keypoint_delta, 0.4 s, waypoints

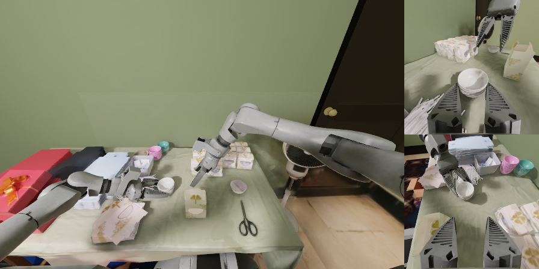R -33 495 505, -48 87 8, 17 0 98, 92. L -194 566 497, 76 51 40, 47 0 -88, 80. Base. Camera 599, 0 46 89, 100 0 0

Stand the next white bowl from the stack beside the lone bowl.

R384504510514501477479499489 L500500500498500504502500496 B500500500
